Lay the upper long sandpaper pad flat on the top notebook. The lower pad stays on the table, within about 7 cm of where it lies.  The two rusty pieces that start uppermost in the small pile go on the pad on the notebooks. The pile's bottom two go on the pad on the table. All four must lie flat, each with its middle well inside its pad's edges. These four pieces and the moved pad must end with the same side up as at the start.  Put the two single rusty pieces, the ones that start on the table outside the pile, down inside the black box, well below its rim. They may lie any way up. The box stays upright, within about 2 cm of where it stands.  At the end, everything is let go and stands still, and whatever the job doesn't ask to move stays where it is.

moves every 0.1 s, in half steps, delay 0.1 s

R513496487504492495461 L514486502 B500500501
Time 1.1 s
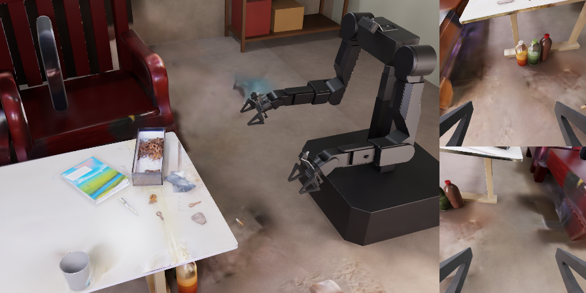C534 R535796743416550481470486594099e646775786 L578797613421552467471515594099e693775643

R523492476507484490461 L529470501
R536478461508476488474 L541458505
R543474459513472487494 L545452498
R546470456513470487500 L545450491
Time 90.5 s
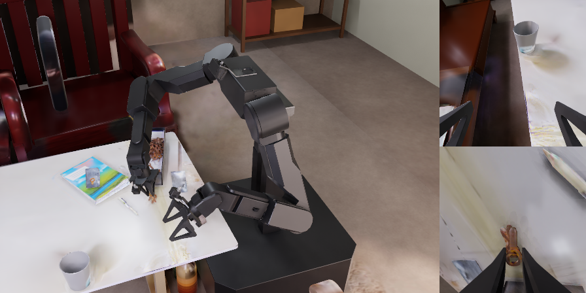C534 R437797603519598497404519520019e425715676 L463760515421553467471515594099e570770538

R480412508502492528500
R469406517503488530500
R454434531502486520500
R448466536500486506500e495438530
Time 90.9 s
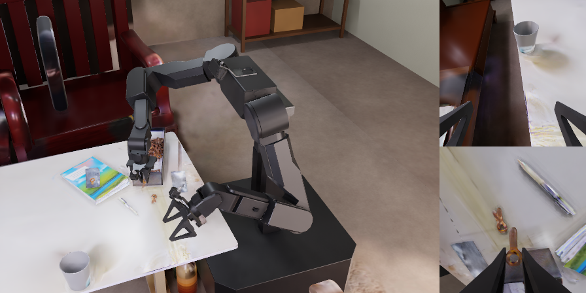C534 R431779605501600498401501512019e423705680 L463760515421553467471515594099e570770538

R439488545502492501500e499448529
R444496537505496504500
R443502534503498503500
R444510537504494499500
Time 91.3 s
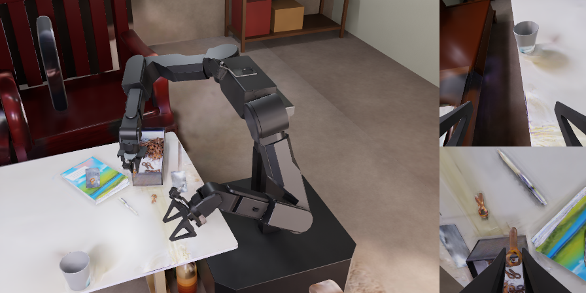C534 R423776611501600498400501504019e423697685 L463760515421553467471515594099e570770538

R423508549504496501500
R435506540
R439508539505502504500
R441510540504494501500
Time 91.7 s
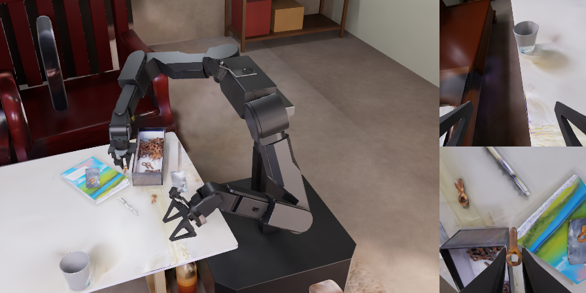C534 R412776617502600498400502499019e423694688 L463760515421553467471515594099e570770538

R424508547503494503500
R434508542
R438510543506502502500
R438510541504494501500
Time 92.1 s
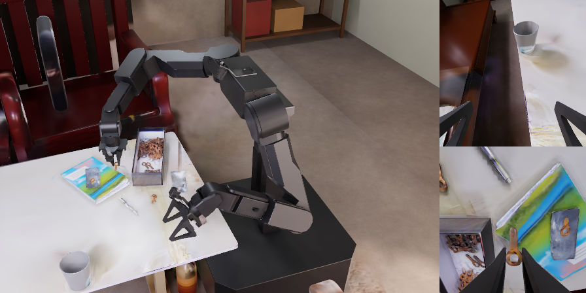C534 R403776623502600498400502493019e424692689 L463760515421553467471515594099e570770538

R419510549505496504500
R438508537
R440510535505498504500
R441512533502490501500
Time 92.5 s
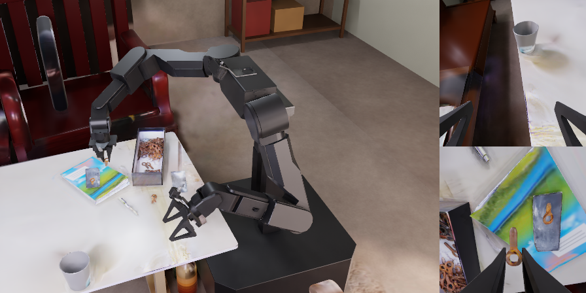C534 R391777631501600498401501488019e423691688 L463760515421553467471515594099e570770538

R426512539504494501500
R438508535505500504500
R443516534505498504500
R443526534504490501500
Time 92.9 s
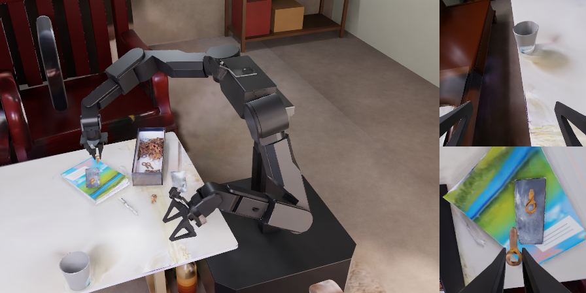C534 R381778637501600498402501481019e422691684 L463760515421553467471515594099e570770538

R452524525
R466536521504504501500
R481554519
R491570514505502497500
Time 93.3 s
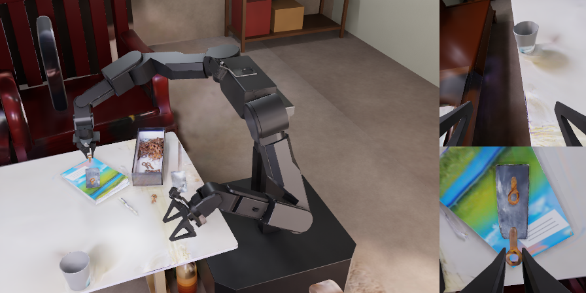C534 R372781640498600497402498479019e421693678 L463760515421553467471515594099e570770538

R504570508506502496500
R509560505505500497500
R508542509505500497500
R510538509505500497500
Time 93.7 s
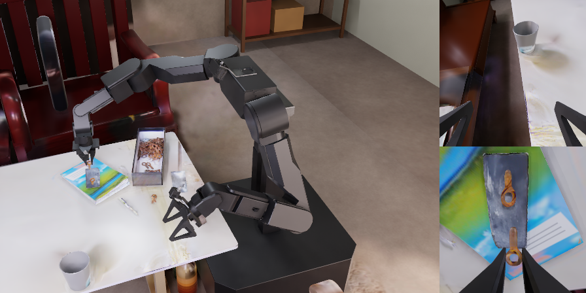C534 R371789640499600497402498480019e421697673 L463760515421553467471515594099e570770538

R506538506505500497500
R511542504505498497500
R511536504505498497500e501528490
R513532506505500497500
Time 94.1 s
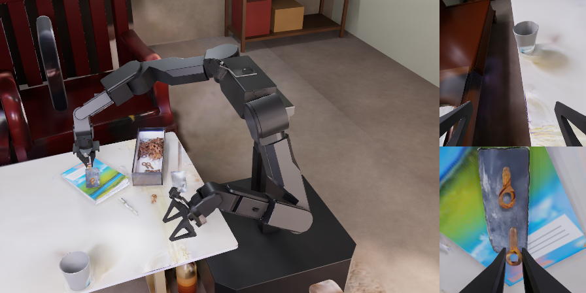C534 R371792641498600499402498478019e421699672 L463760515421553467471515594099e570770538

R511532499
R511526499
R509528499
R509532499
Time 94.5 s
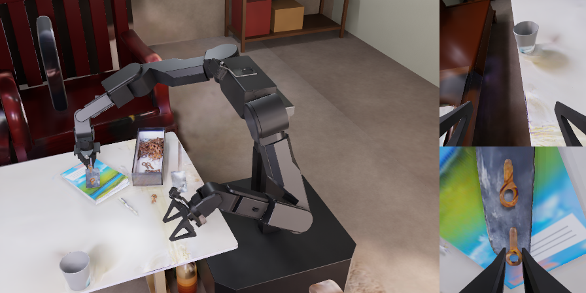C534 R371794641499600498402498480019e421701672 L463760515421553467471515594099e570770538

R510530501
R512526502
R509520505
R510520503
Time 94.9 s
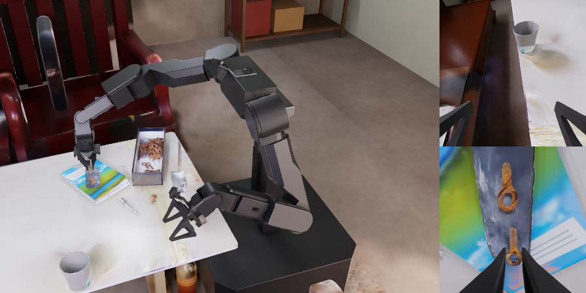C534 R371795641499600498402498480019e421702671 L463760515421553467471515594099e570770538

R511520504
R511520504
R511516499
R504508499
hold
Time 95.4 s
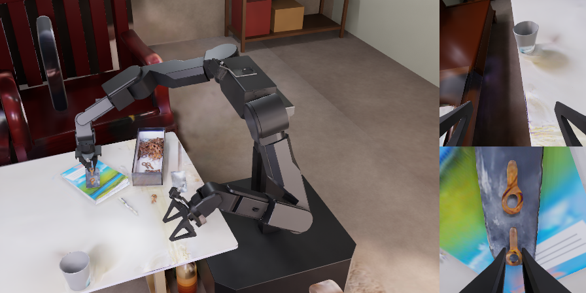C534 R372797640500600499402499480019e421703670 L463760515421553467471515594099e570770538

R499502504
R501502504
hold
hold
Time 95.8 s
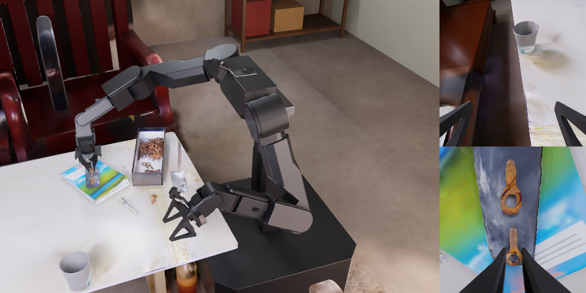C534 R372797641499600499402499480019e421703670 L463760515421553467471515594099e570770538

hold
R502502501501498498518
R502500501501498498518
R497500501502500501513
hold
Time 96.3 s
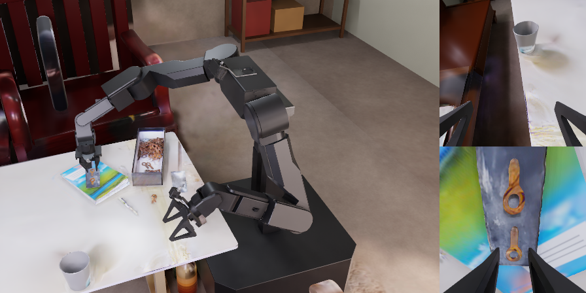C534 R372797641500600500402500479035e421703670 L463760515421553467471515594099e570770538

hold
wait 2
R498470499
R498442499
R519418485496502501511
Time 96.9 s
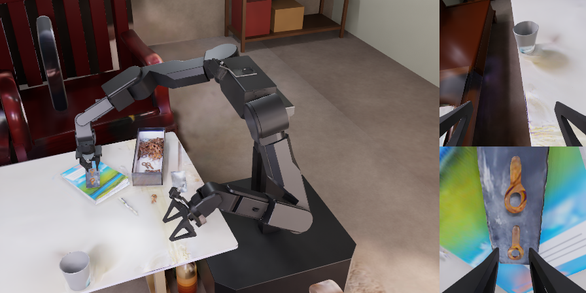C534 R374796641502600502402503479035e421701673 L463760515421553467471515594099e570770538

R529398474494504504511
R554428463494498504508
R569462451493498502500
R578480447494496498500
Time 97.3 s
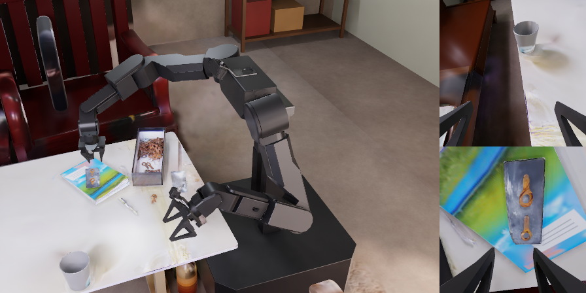C534 R382784637500600501401500486046e422696684 L463760515421553467471515594099e570770538

R552484464496494499500
R548488474498498499500e508510526
R553490473497504501500e512514529
R577494462494502498500
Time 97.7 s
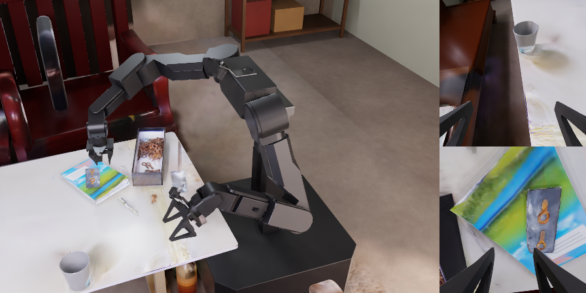C534 R391782630499600501401499488046e424697688 L463760515421553467471515594099e570770538

R559496473
R555494472
R557494472498502499500
R577496462497502497500
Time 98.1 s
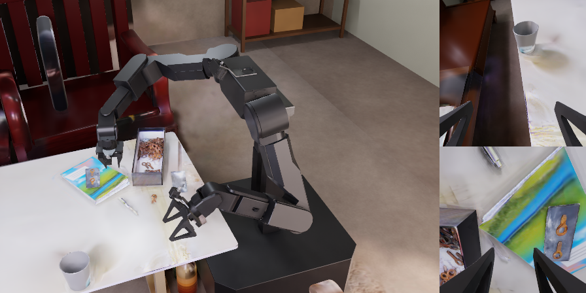C534 R401782625499600501400499490046e424699690 L463760515421553467471515594099e570770538

R559496473
R555494472
R559494468497502501500
R578496460496500499500
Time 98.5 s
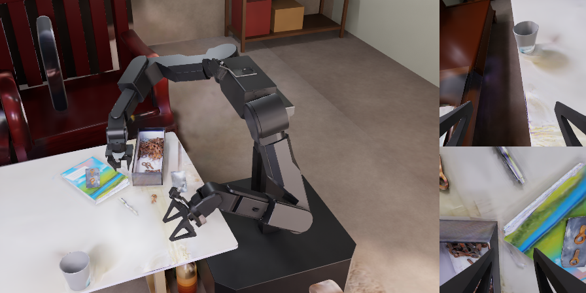C534 R411782621499600501400499494046e425702690 L463760515421553467471515594099e570770538

R561498467497496497500
R558496464
R558496464497502501500e493502477
R579500456496500499500e491506468
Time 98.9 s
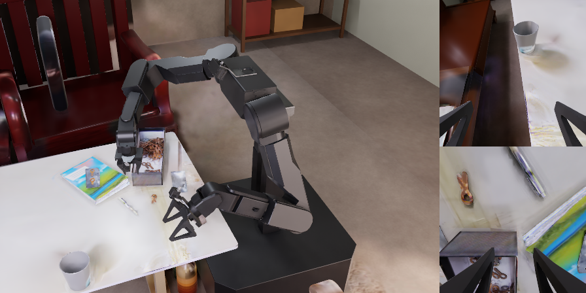C534 R421782615499600500400499498046e425704687 L463760515421553467471515594099e570770538

R560500471499494497500
R553508473497496497500
R550524476499502497500
R560532477500498494500e495518463
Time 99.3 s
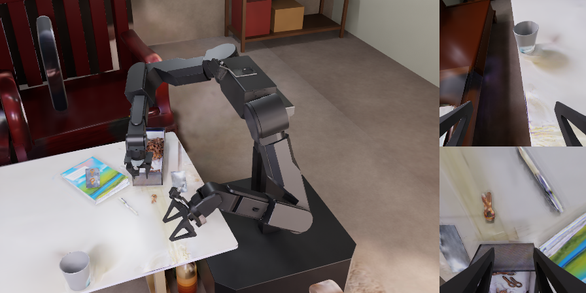C534 R430784609500600499400500500046e424706682 L463760515421553467471515594099e570770538

R549536480501496492500e495514465
R524532491502496492500
R508530494500500494500
R509534499502502494500
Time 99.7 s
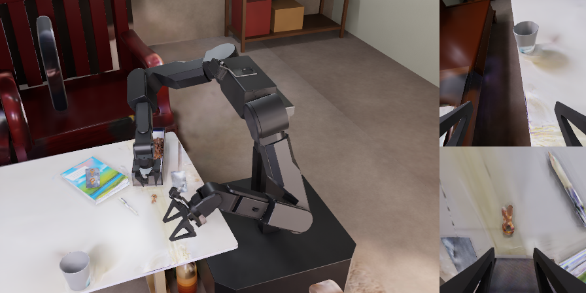C534 R437791606505600499400505497046e423710678 L463760515421553467471515594099e570770538

R508524502
R504516499501500496500
R500516500
R501520503
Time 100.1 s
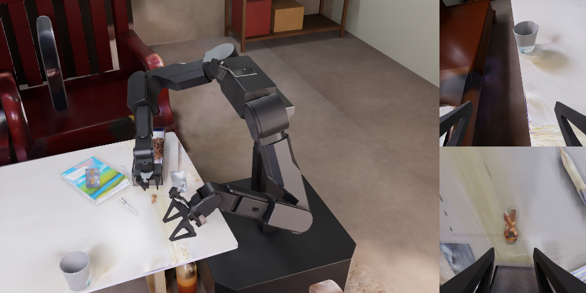C534 R438794606507600500400507498046e424712676 L463760515421553467471515594099e570770538

R501520503501500496500
R502518501e499500491
R500518500
R499510502
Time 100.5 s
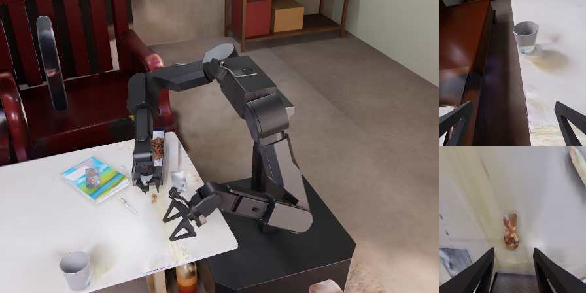C534 R439798606510600500400510498046e424714675 L463760515421553467471515594099e570770538

R496502501
R496500501
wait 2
R502506501500510500495
R506512500498518499495
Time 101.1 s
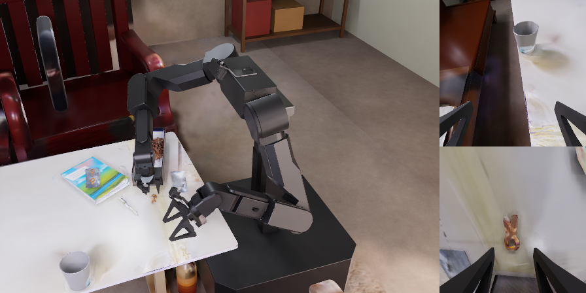C534 R438799606508600500400508501045e424714675 L463760515421553467471515594099e570770538

R513512500499512497492
R514512502499504496495
R503508497
R503512497
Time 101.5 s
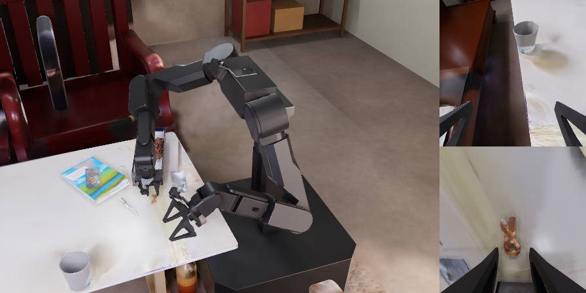C534 R439801606509600500401509506036e425716675 L463760515421553467471515594099e570770538

R503512499
R503510499
R503510497
R503508497
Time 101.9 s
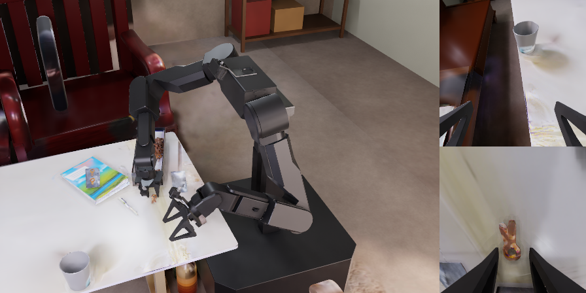C534 R439803606510600499401510506036e425717675 L463760515421553467471515594099e570770538

R503506497
R503506497
R503506497
R503506497
R503506497
R503506497
R503506497
R503506497
R503506497
R503506497
R503506497
R503506497
R503502499
R501498498
R501498498500500500495
R501500498500500500495
R501500496498500499490
R501500496498500499490
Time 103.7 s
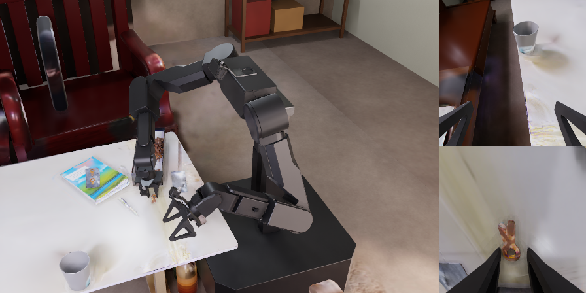C534 R439803606510600499401510506028e425717675 L463760515421553467471515595099e570770538

R501500498500500500490
R503500499500500500490
R503500499500500500490
R503500499500498500491
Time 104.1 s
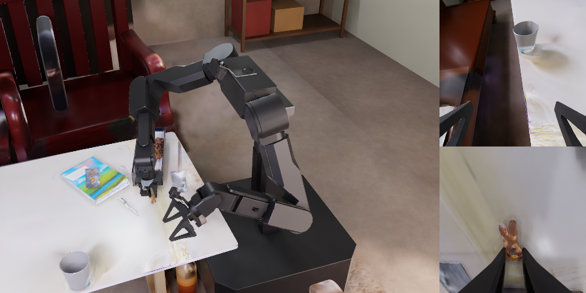C534 R439803606510600499401510506019e425717675 L463760515421553467471515595099e570770538

R503500499500498500495
R501500498500500500495
R501488498500500500495
R503476499500500500505
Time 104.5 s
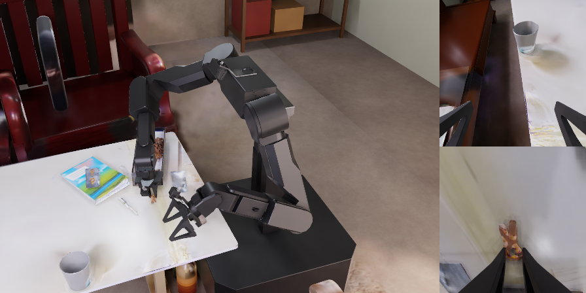C534 R439803606510600500401510506019e425717675 L463760515421553467471515595099e570770538

R501470498
R497466497
R492474498
R485478500
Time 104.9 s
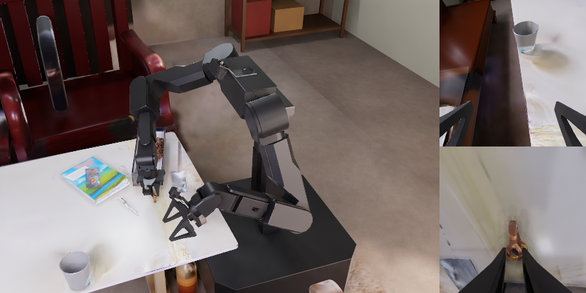C534 R442801606511599500401511505019e425717675 L463760515421553467471515595099e570770538

R485482501
R485484501
R484484503
R487488502
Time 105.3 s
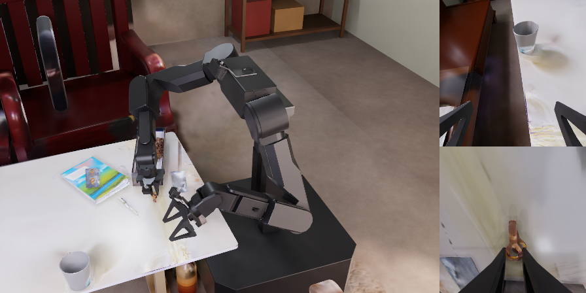C534 R440799606510600499401510506019e425716675 L463760515421553467471515595099e570770538

R496494501
hold
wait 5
R501478503499498508500
R504458506501498517500
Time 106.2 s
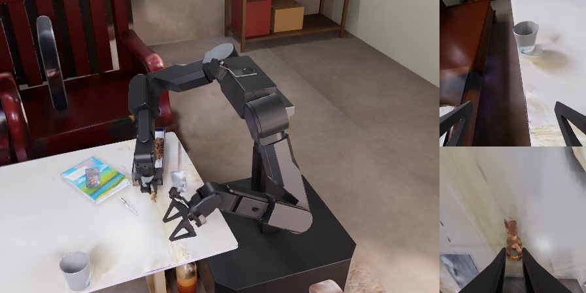C534 R439798606508600500401508507019e424714676 L463760515421553467471515595099e570770538

R529456520500490515500
R558470535498482506500
R561486545502484501500
R562494547503486499500
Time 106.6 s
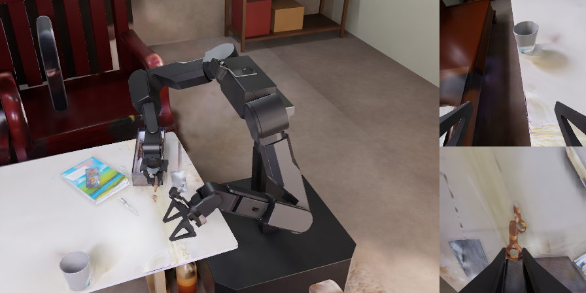C534 R445790611500600499400500500019e424711680 L463760515421553467471515594099e570770538

R563500546500484500500
R569506552501484496500
R571516554504484495500e507508519
R572524551504486495500e508518515
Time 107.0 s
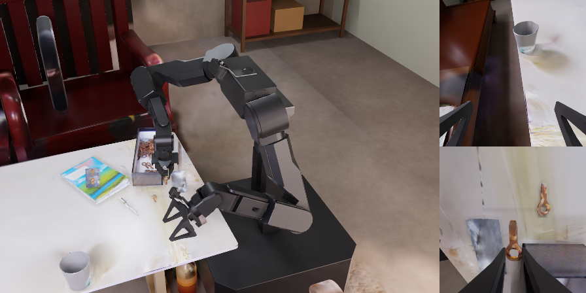C534 R454789618498600498400498491019e425711685 L463760515421553467471515595099e570770538

R560522541504488495500
R543532529502494494500
R527542519
R523544520
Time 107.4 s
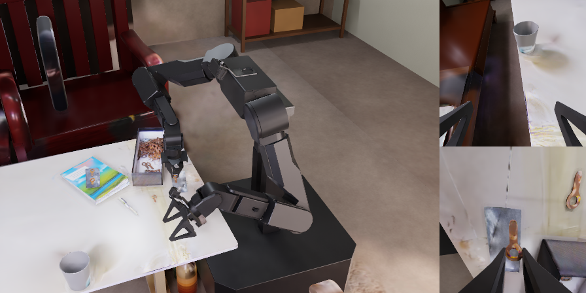C534 R462792622500600497401499485019e426713686 L463760515421553467471515595099e570770538

R513542517
R508538513e515532507
R507536511e514534509
R510530509
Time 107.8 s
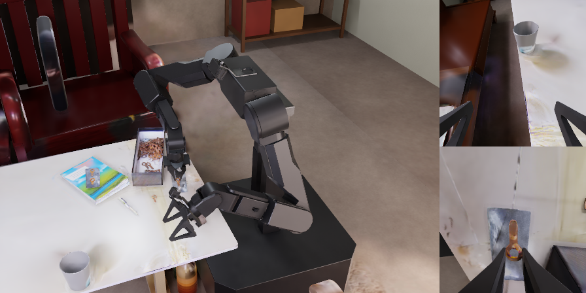C534 R464797624501600498401500485019e428717687 L463760515421553467471515595099e570770538

R500524506
R500524506
R504528508
R506528506
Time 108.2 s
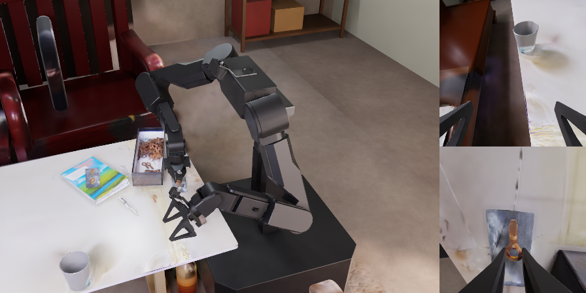C534 R462799624500600499401500486019e429719687 L463760515421553467471515595099e570770538

R508522507
R508518507
R508514507e509516505
R508514507
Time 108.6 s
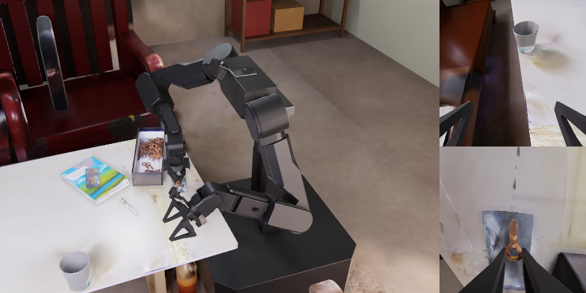C534 R462800624500600498401500485019e429720687 L463760515421553467471515595099e570770538

R509514505
R504512506
R504510506
R503506503
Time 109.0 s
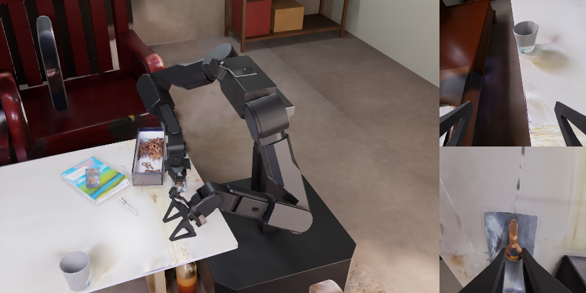C534 R463802624500600499401500486019e430721688 L463760515421553467471515595099e570770538

R503504503
hold
hold
R500500500500498500518
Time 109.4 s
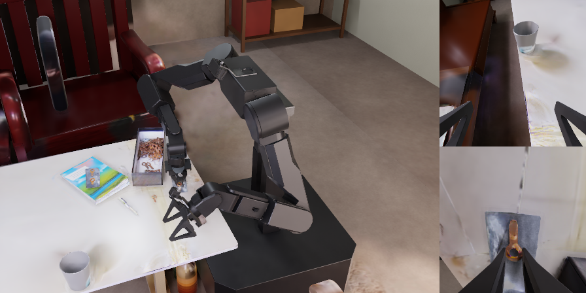C534 R464802624501600499401501486019e430722688 L463760515421553467471515595099e570770538

R500500500500498500518
R498500499500500500513
hold
hold
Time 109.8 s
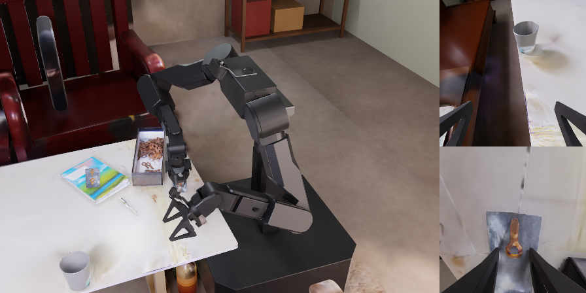C534 R464802624501600499401501485036e430721688 L463760515421553467471515595099e570770538

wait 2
R498472499
R498446499
R484418478
R465406457495496503500
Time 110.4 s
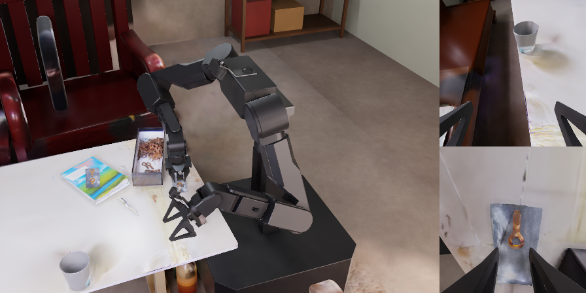C534 R463796626503600502401503486036e429718688 L463760515421553467471515595099e570770538

R448436439494494506500
R446468432494492504500
R446490434e477468442
R432494436e478464445
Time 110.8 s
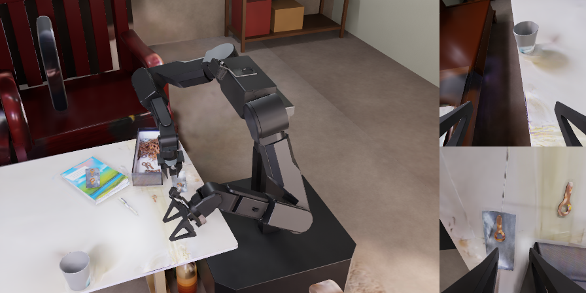C534 R455788615503600500402503483036e425712683 L463760515421553467471515595099e570770538

R430496437498498506500
R442504446
R459502464499500502500
R467508471
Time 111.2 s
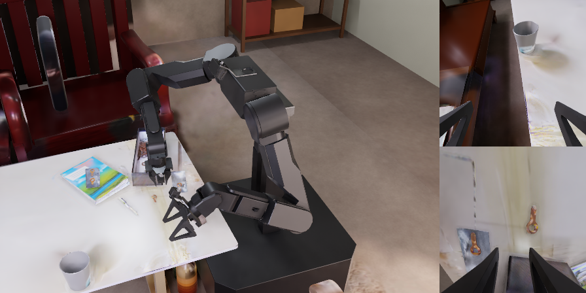C534 R445790607502600501402502482036e423709675 L463760515421553467471515595099e570770538

R477518474
R479524474499498502500
R486522479e497502470
R492516487
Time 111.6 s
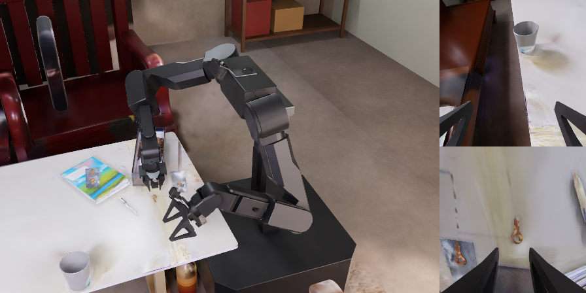C534 R441793602501600499402500481036e422709671 L463760515421553467471515595099e570770538

R499516496
R502516494
R504518495
R508520496
